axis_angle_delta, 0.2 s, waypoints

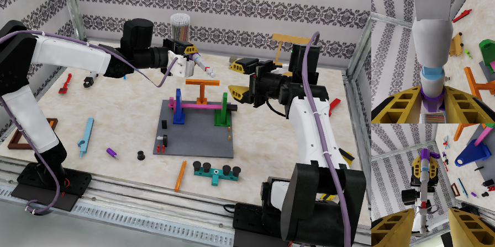R 223 -147 277, 43 87 -24, -33 -10 -94, 43. L 343 -21 248, 60 -77 -24, -34 2 -94, 26. Camera -433 -181 755, 69 17 -70, 23 -97 -1

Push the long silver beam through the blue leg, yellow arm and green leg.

right position: -0.6 0.4 0.4; rotation: 0.35 -0.53 0.77 2.5; gripper: 4.4
left position: -1.0 -2.5 1.8; rotation: -0.86 -0.39 -0.33 8.0; gripper: 0.0
